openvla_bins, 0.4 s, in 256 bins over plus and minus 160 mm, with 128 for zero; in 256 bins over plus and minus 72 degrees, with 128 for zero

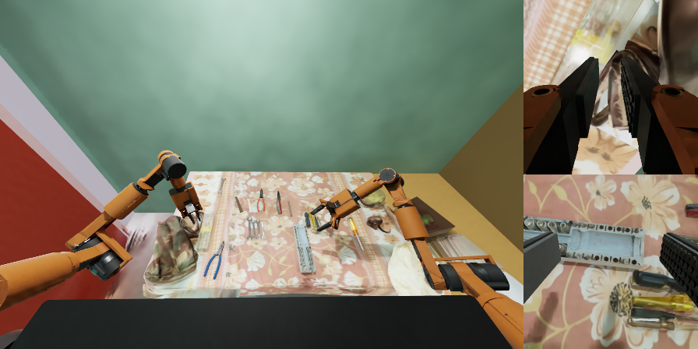R 228 204 764, -63 62 47, -13 -69 72, 72. L -288 195 778, 4 76 65, -84 38 -39, 17. Base. Camera 791, 0 -73 -69

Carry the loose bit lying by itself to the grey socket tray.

128 128 128 128 128 128 253 195 130 157 132 162 159 60 128 128 128
